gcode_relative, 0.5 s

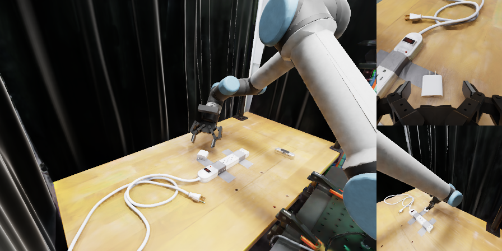R 638 8 62, -30 63 -71, 90 43 0, 85. Camera 109 530 515, 69 -57 -44, -63 -78 1

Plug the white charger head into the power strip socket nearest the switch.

G91 G1 X-0.3 Y0.0 Z-0.7 A0.0 B0.0 C0.2 S84.0
